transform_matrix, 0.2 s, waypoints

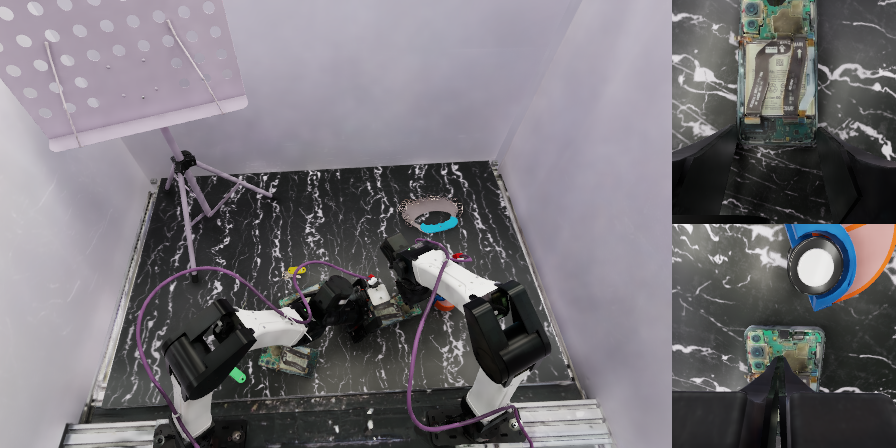R 296 -206 35, 15 -34 -93, -96 -28 -5, 0. L 259 -95 22, 24 -78 -57, -96 -29 -1, 70. Camera -93 -18 974, 56 0 -83, -4 -100 -3
right matrix: 0.245 -0.958 0.152 0.296 -0.897 -0.283 -0.340 -0.206 0.369 -0.053 -0.928 0.035; gripper: 0.000
left matrix: 0.163 -0.956 0.243 0.259 -0.547 -0.293 -0.784 -0.095 0.821 -0.006 -0.571 0.022; gripper: 0.070

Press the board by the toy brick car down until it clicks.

right matrix: 0.247 -0.953 0.178 0.300 -0.897 -0.294 -0.329 -0.203 0.366 -0.079 -0.927 0.040
left matrix: 0.163 -0.956 0.245 0.259 -0.547 -0.294 -0.784 -0.095 0.821 -0.006 -0.570 0.022; gripper: 0.063
